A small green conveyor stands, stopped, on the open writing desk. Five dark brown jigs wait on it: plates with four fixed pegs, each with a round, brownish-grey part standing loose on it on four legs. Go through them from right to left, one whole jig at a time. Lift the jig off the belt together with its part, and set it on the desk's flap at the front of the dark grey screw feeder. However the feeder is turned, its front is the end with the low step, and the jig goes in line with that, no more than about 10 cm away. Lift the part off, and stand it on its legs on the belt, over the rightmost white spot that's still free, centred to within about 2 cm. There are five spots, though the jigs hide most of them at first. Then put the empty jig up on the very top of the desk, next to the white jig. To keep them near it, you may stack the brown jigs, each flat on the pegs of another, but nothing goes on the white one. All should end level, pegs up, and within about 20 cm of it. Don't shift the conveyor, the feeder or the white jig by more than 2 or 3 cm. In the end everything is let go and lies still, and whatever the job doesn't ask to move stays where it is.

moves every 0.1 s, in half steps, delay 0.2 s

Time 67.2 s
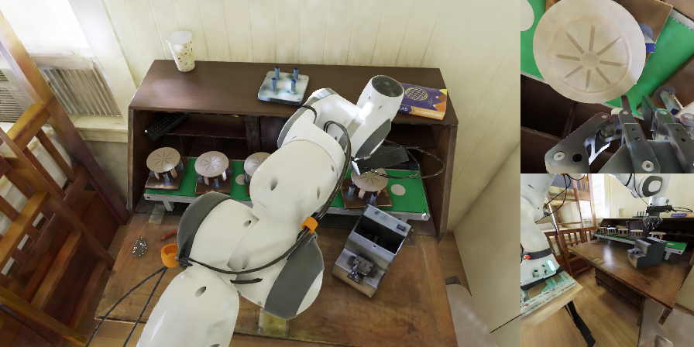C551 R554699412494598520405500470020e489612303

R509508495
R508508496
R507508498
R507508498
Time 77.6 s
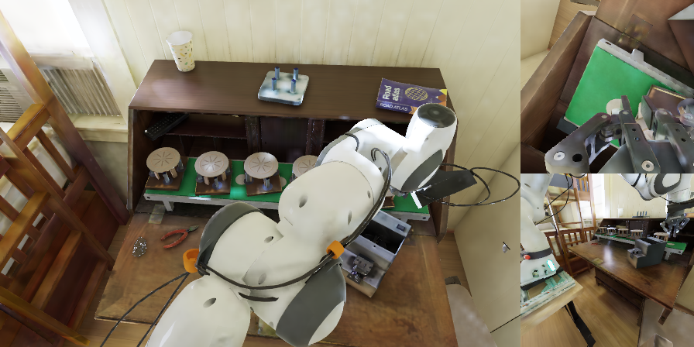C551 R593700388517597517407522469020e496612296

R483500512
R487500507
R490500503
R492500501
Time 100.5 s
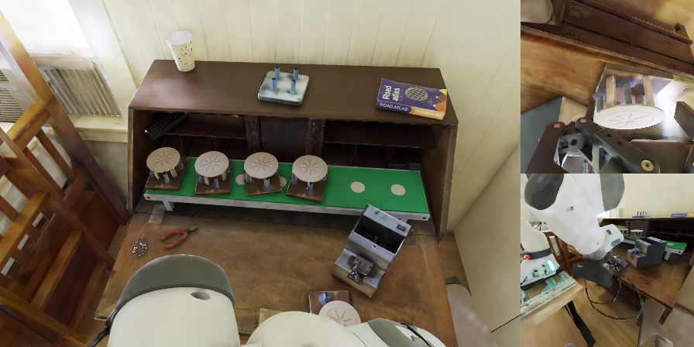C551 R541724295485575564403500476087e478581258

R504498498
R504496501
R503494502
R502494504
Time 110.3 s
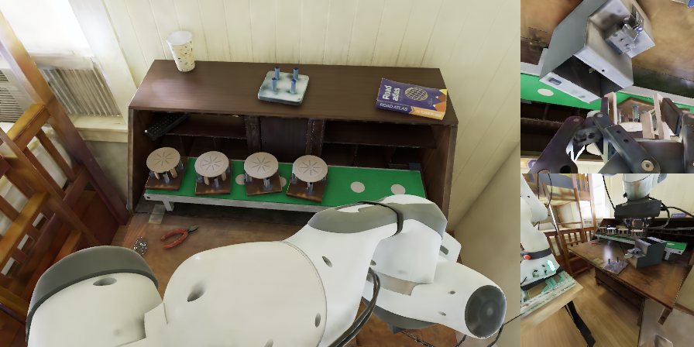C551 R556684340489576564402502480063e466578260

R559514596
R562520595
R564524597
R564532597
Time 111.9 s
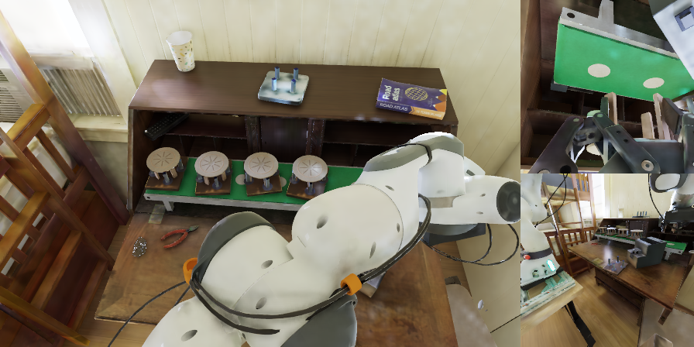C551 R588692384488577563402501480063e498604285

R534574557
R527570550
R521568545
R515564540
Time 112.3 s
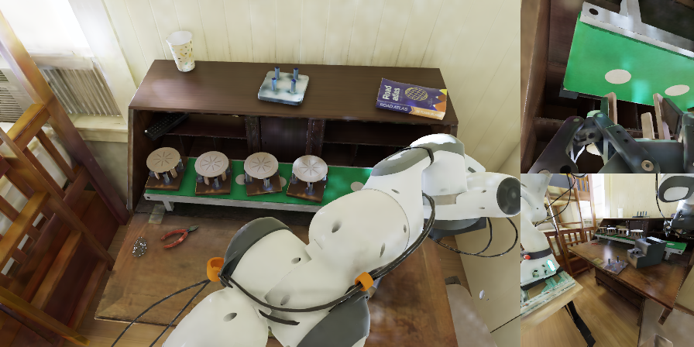C551 R594699391488577563402501479063e504615290

R507562533
R500560526
R497556520
R494554518
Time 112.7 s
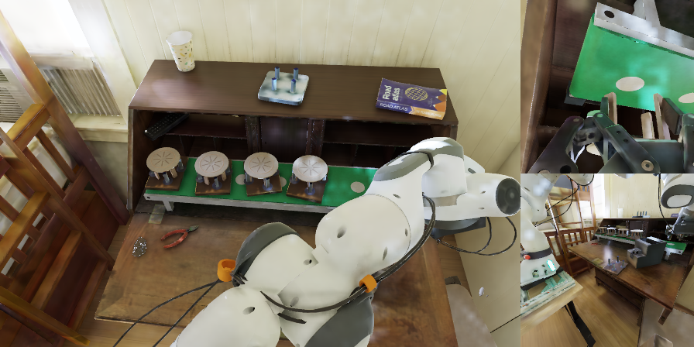C551 R597704395488577563402501479063e507622292

R493546515
R492546514
R492548514
R492548514
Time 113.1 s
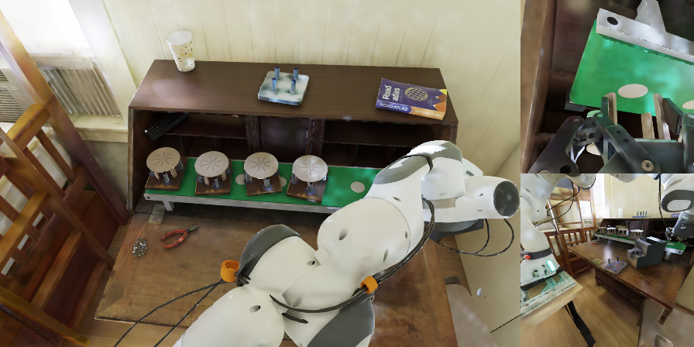C551 R597707395487577563402501479063e508625293

R492544514
R492540514
R492536514
R493534512
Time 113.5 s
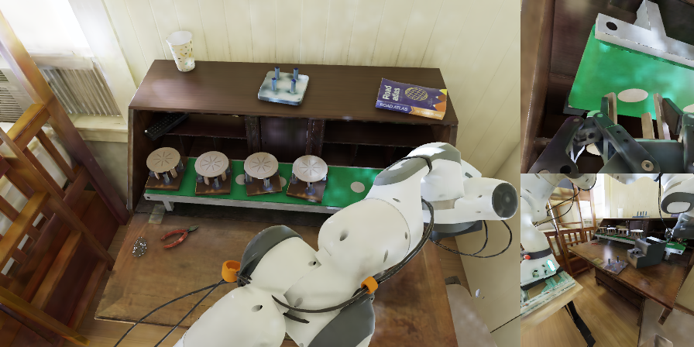C551 R597709395487577563402500479063e508626293

R493534512
R496532512
R498524509
R502512507
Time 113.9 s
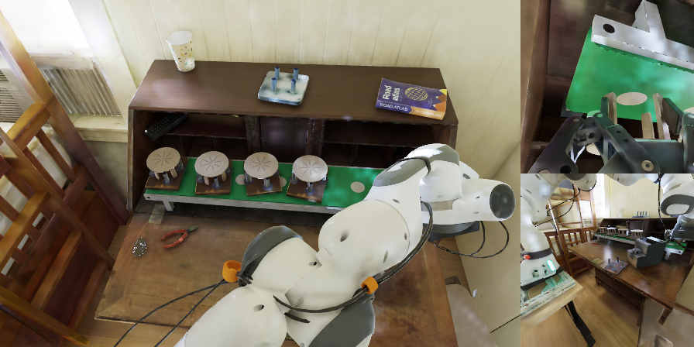C551 R596711396486577563402499478063e509627294

R503502502
R503502500
R503502500
hold
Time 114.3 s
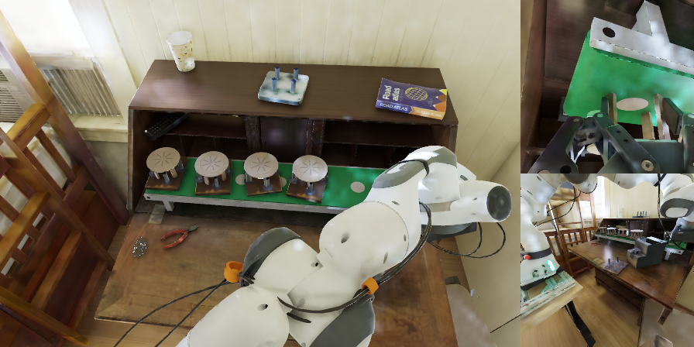C551 R596713397485576563403499478063e509629294

R500502500500500500517
R500502500500500500517
R500502500500500500517
R500500500500500500508
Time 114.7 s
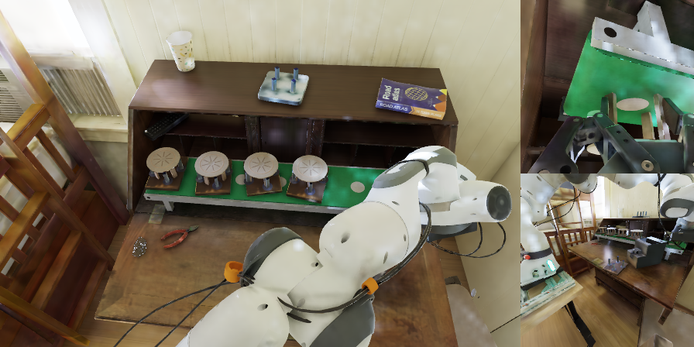C551 R596713397486577563403500477067e509629294

R502488481
R507478462
R510470442
R510460426
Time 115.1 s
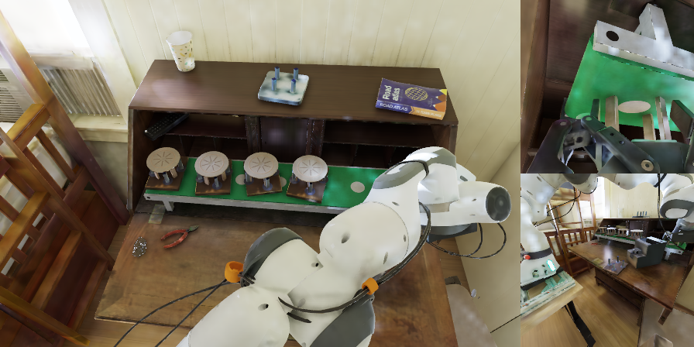C551 R597714397486577563403501478080e509629294

R491442421499508504500
R470428422501514506500
R446416427499520507500
R432412428499526504500
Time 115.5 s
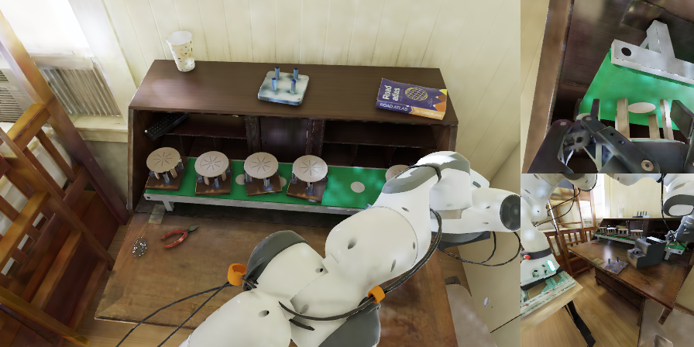C551 R602710390489576564402502480080e510626291

R420418421498528506460
R411424416498528506460
R406432410498528509463
R402438407498528509474
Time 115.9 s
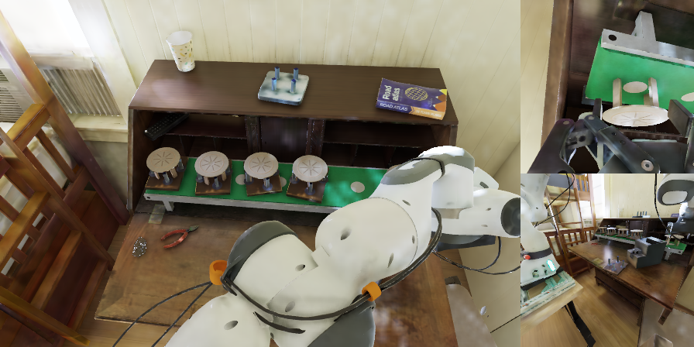C551 R600698384497575566400503491071e504612287

R402444405498526509484
R401450403499524507494
R400458400499522507500
R399464399501518506500
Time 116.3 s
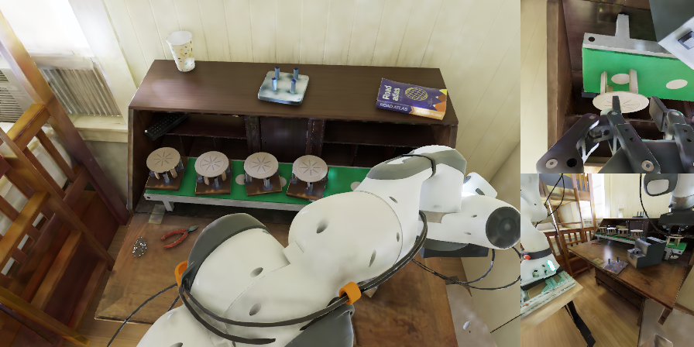C551 R593690375504574567400502503039e494598281

R400474398499514504500
R401482396500508503500
R405490394
R410496395
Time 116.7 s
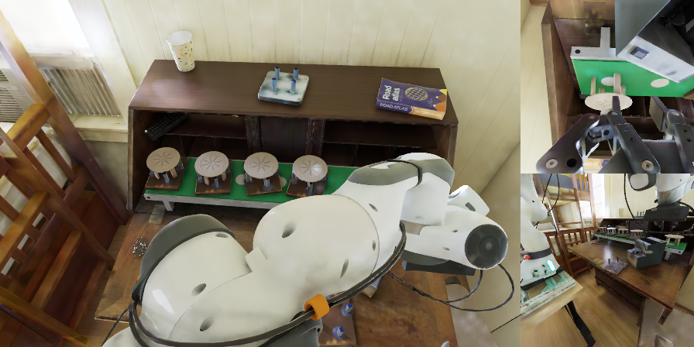C551 R583686365508574567401501512039e484588274

R414504396502498501500
R416510400503494500500
R416516403504490501500
R417520409503488502500
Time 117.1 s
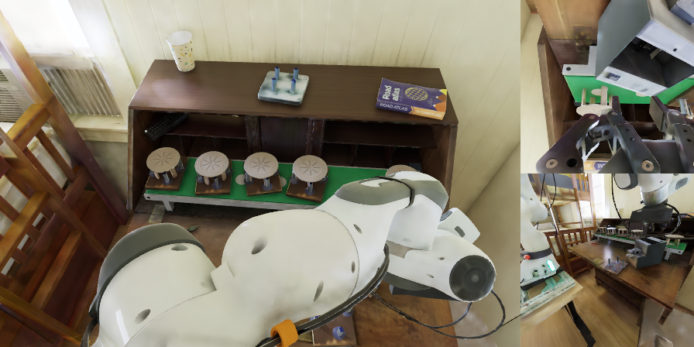C551 R575688352509574567401501512039e476583268

R418524414505484504500
R419526418508482503500
R421528422508480503500
R424532425508480503500
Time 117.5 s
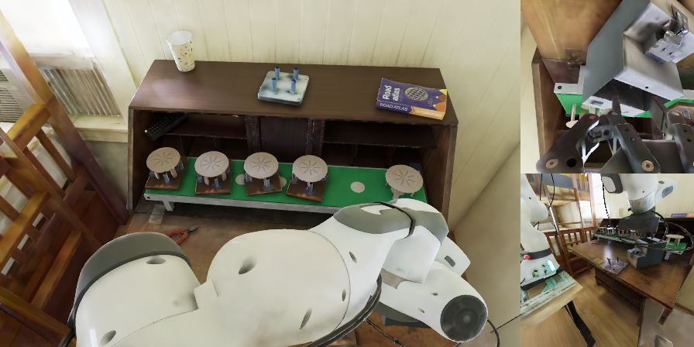C551 R568694340506574567400502507039e473580264

R428534430508478503500
R430536434508476503500
R434540438509476505500
R438546440508474503500
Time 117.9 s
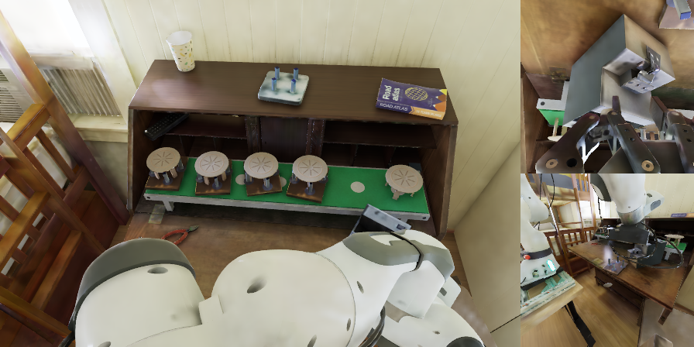C551 R561702330499574567400501497039e473580262

R452534457506480505500
R457536464505480504500
R459534468505480504500
R461532469505480504500
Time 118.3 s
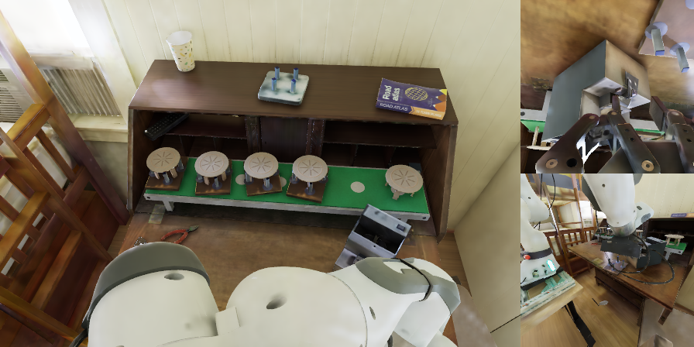C551 R555709322493573568401502488039e475581261

R466522473503486505500
R469518478505486507500
R471514482505488507500
R473512486506488505500
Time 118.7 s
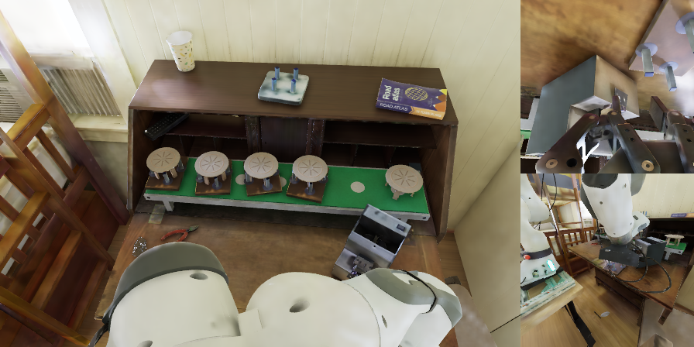C551 R552715319488573568402502481039e479582262

R477510487505490504500
R479508488505490504500
R480506489505490504500
R480506489505490507500
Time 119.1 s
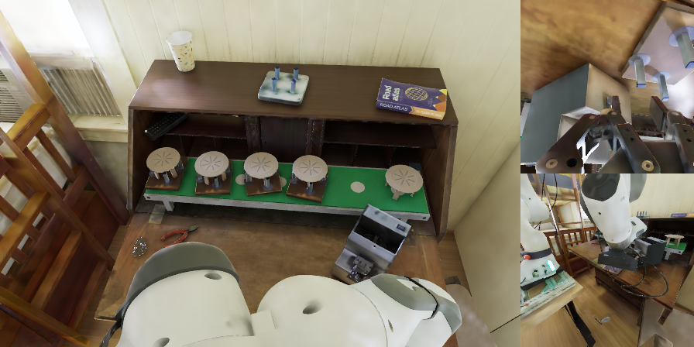C551 R550719317485572567403502477039e481583262

R482504491505490507500
R486498492505492507500
R489494494505494504500
R489490494505496504500
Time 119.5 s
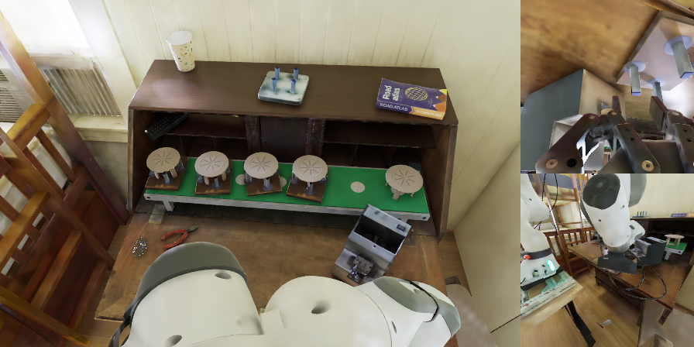C551 R549722316483572567403501474039e483584263

R489486494505496504500
R490486497505496504500
R490486497505496504500
R491488495505498504500
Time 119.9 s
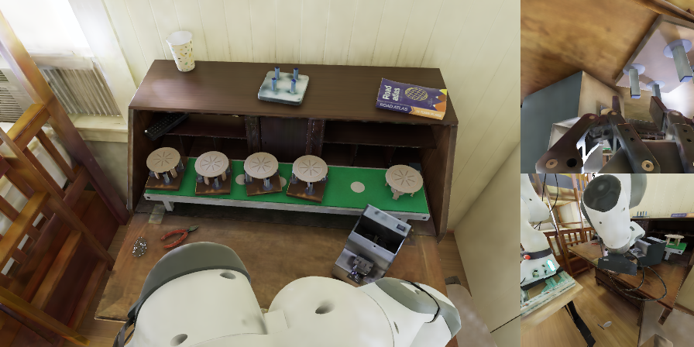C551 R549722316482572567404501473039e484585263

R494490495
R495492496
R497494500
R496494502
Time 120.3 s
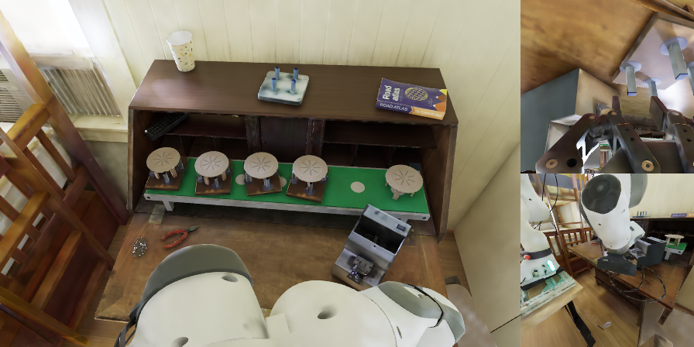C551 R548721316480571568404500472039e484585262

R498494503
R498496503
R499496502
R496498502
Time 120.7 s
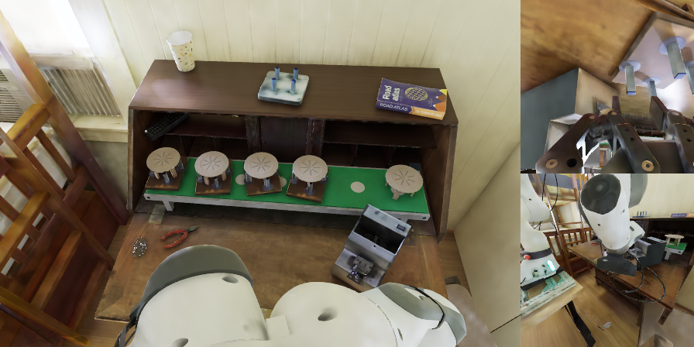C551 R548721315480570568404500472039e484585262

R496500502
R496500502
R494502501
R494502501
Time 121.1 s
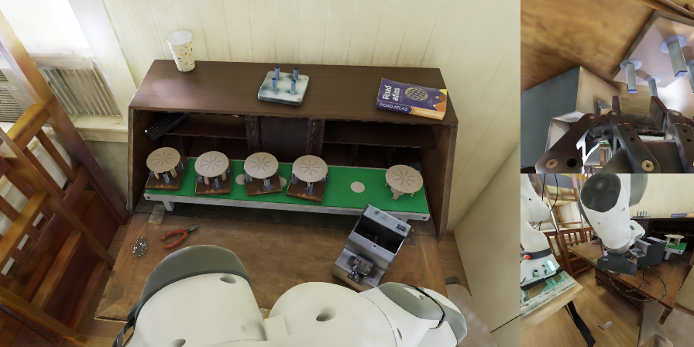C551 R548720316480570568404500472039e484584262

R496502499
hold
hold
hold
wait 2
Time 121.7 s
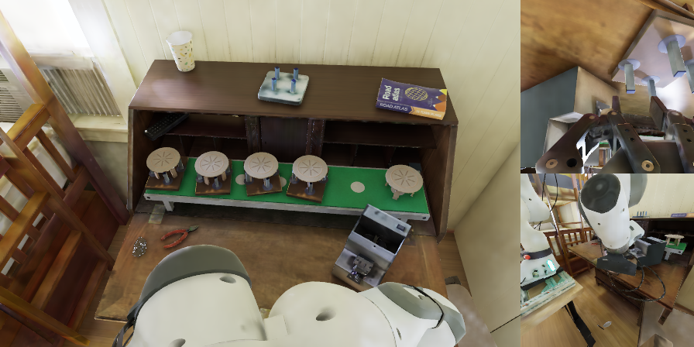C551 R547720316480570568404500472039e484584262

hold
R497516513
R494530523
R494542531
R498544529
R503548525
R507546521
R509544517
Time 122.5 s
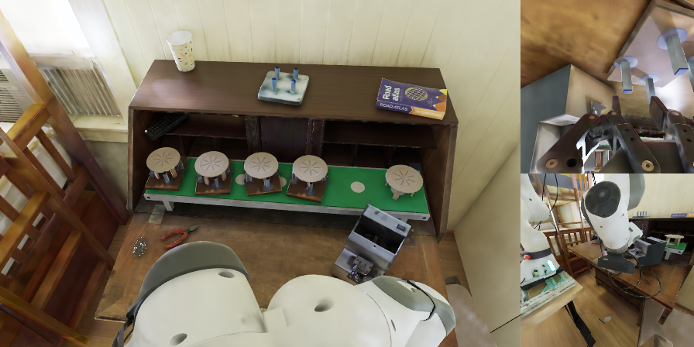C551 R545723319479570568404499471039e484585263

R512540517
R515538517
R516536518
R516536518
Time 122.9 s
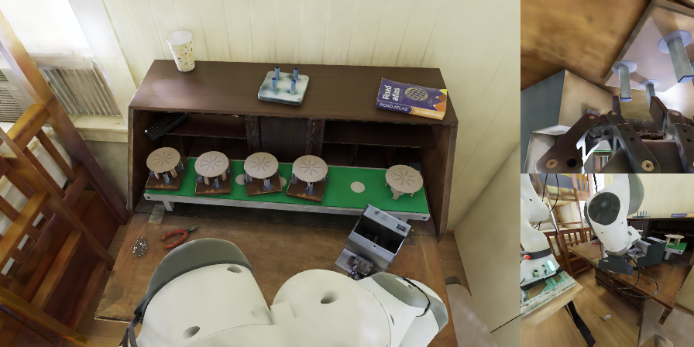C551 R543726321479570568404498472039e485586265

R518534516
R519530515
R521528512
R521526509
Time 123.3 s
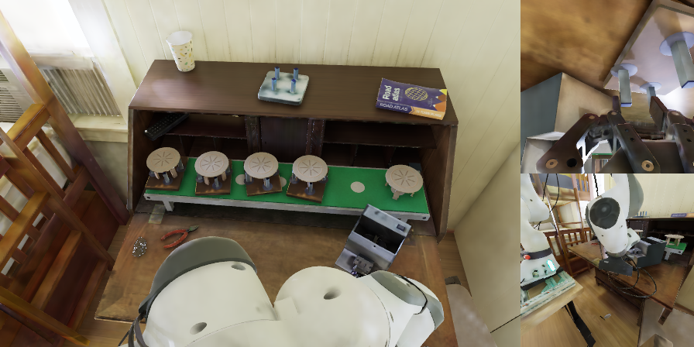C551 R542728323479570568404498472039e486587266

R521524509
R521524509
R521522509
R519522508
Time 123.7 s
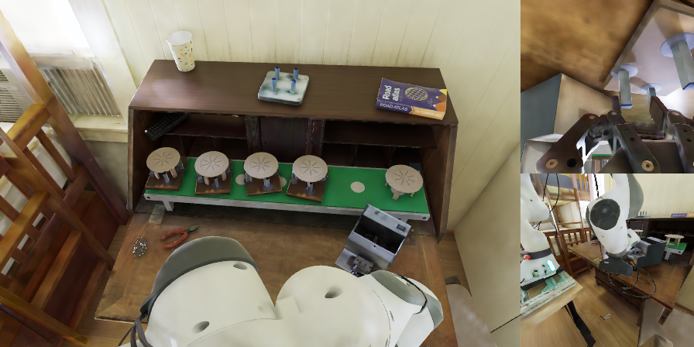C551 R543728323479570568404499472039e487587266

R513516506
R509508505
R503502502
R502496501
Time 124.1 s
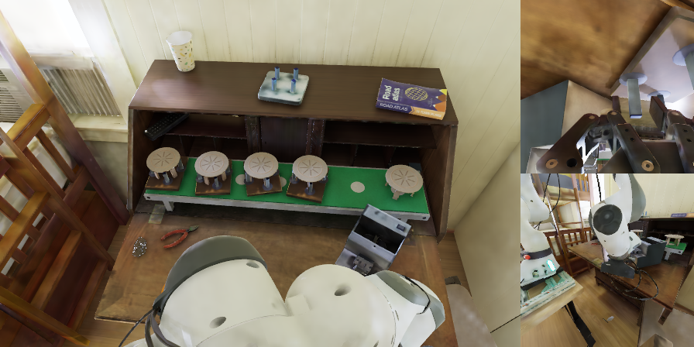C551 R545731324480570568404500472039e489589267

R498494499
R497494498
R497494498
R497494498
R497494498
R497494498
R497494498
R497494498
R497494498500500500460
R497496498500500500460
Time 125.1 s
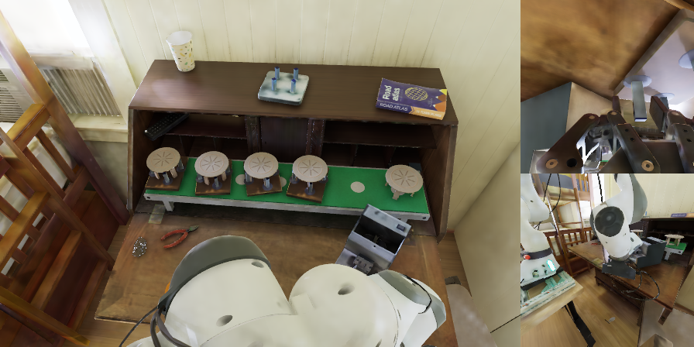C551 R546732324480570568404500472039e490590267

R494496498499500502464
R494498498499500502474
R494500498499500502484
R497498498499500502486
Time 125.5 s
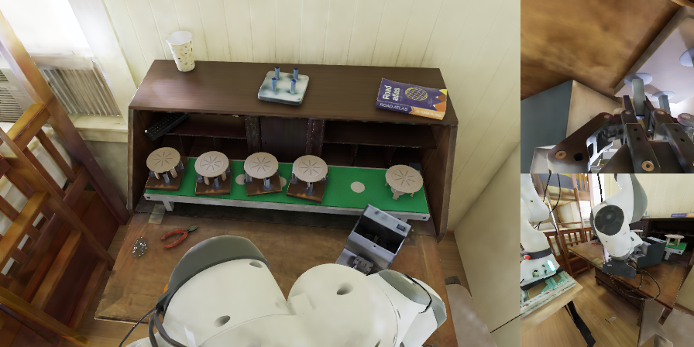C551 R546731324481570568404501472014e490589267

R497498498499500502486
R497498498499500502486
R497480498
R497460498
R496432499
R499406502
R503412505
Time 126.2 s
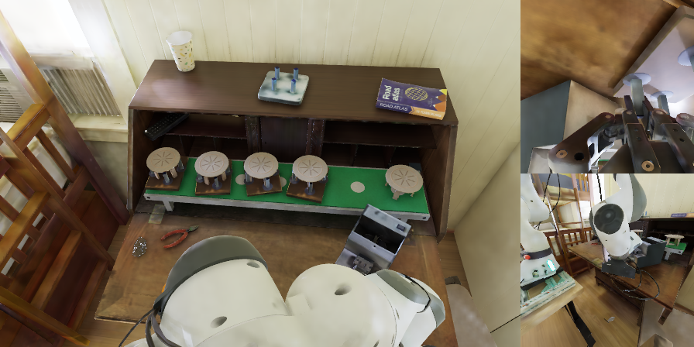C551 R545731323480571567404500472013e489588267

R504426508
R501448508506502502490
R498464509505502504490
R501472508505502504490
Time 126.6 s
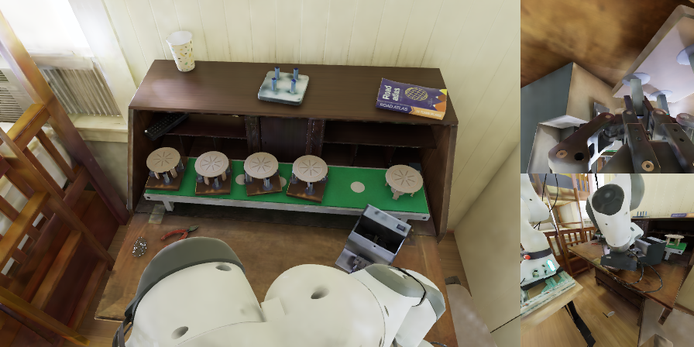C551 R545723323481572566404501472013e483585265

R504474511505500504490
R507472511506500502490
R505476509
R507482508
